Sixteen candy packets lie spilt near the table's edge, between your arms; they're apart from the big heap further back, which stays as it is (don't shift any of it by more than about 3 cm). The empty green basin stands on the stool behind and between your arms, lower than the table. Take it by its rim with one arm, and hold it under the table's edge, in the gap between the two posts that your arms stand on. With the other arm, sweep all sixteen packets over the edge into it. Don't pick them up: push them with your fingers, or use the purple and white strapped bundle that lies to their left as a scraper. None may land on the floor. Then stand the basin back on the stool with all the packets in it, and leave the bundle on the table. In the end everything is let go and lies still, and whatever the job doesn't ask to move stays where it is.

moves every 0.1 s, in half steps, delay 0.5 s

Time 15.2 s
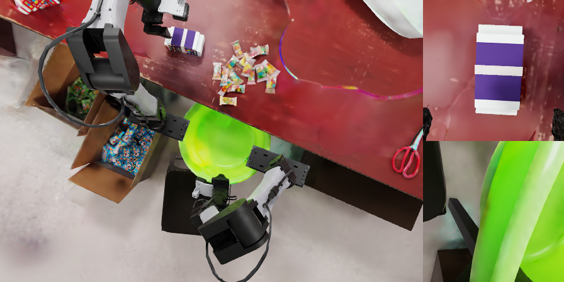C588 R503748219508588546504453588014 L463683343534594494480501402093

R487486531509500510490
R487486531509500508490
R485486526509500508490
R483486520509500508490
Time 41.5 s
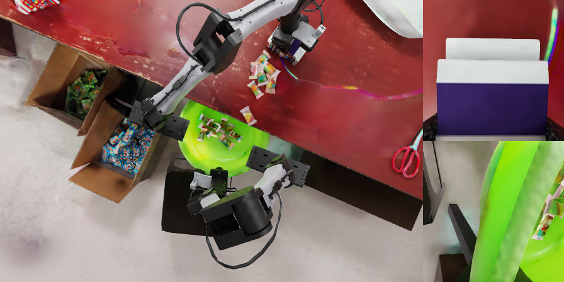C588 R500745226506590544508456589014 L560707335527594477440497420062

L467466462
L469466455506498498500
L470470449505498496500
L468472445505496496500
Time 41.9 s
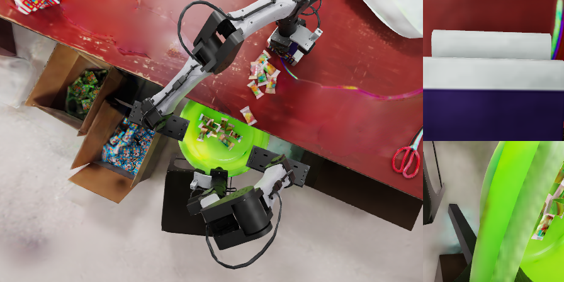C588 R500745226506590544508456589014 L559712334525594476440496420062

L464474438505496496500
L461476435505496496500
L457476429505496496500
L457478428505496496500
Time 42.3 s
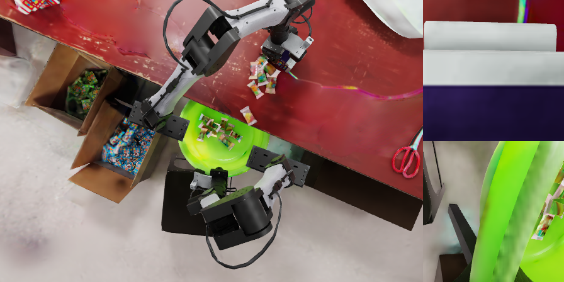C588 R500745226506590544508456589014 L552713328524594475439495421063

L454476424505494496500
L452478425505494496500
L452478425504494499500
L453478429504494499500
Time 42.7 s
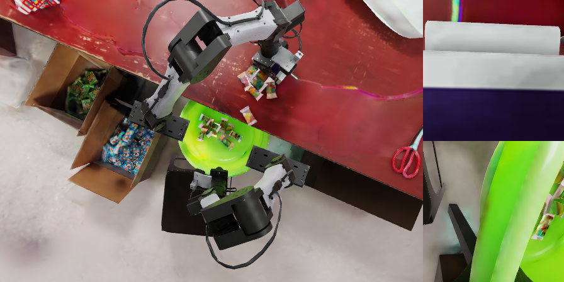C588 R500745226506590544508456589014 L544713317525594476439496421063

L456480432504492499500
L454482433503492497500
L452484431502492499500
L452484431502492499500
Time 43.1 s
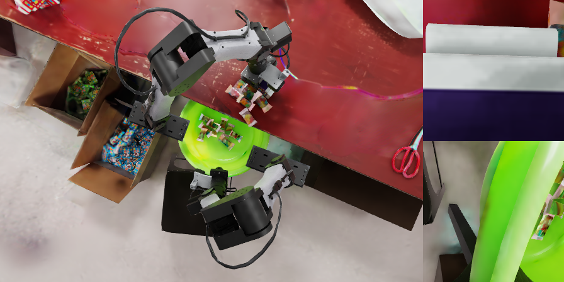C588 R500745226506590544508456589014 L535713304525594476438497422063

L452486431502492499500
L450488432502492499500
L461488449502492499500
L475490468501492502500
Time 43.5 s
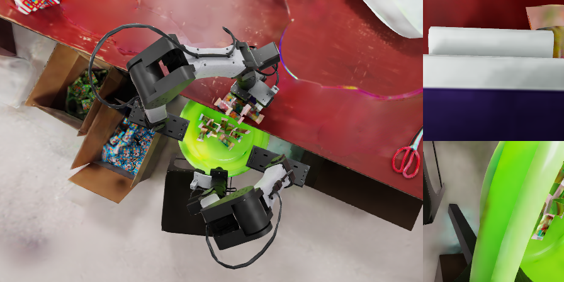C588 R500745226506590544508456589014 L526712292526594477438498422063

L490490488502490501490
L495492497502492501490
L495492497501494502493
L495492497501494502493
